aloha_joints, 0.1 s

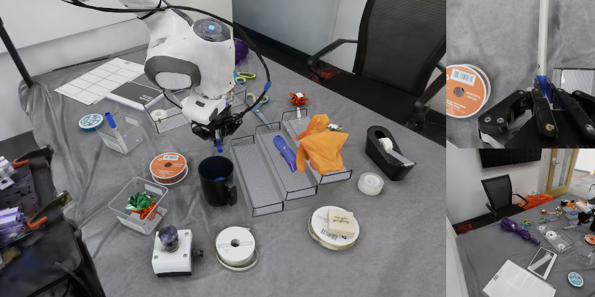R joints -29 38 8 -109 15 147 75, 598 -193 62, 11 21 -97, 93 -38 2, 15. Camera 273 -745 601, 39 64 -66, 82 -57 -6
[-0.507, 0.661, 0.144, -1.906, 0.269, 2.564, 1.315, 0.17]

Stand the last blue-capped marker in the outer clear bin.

[-0.284, 0.432, -0.011, -2.017, 0.013, 2.441, 1.597, 0.00]
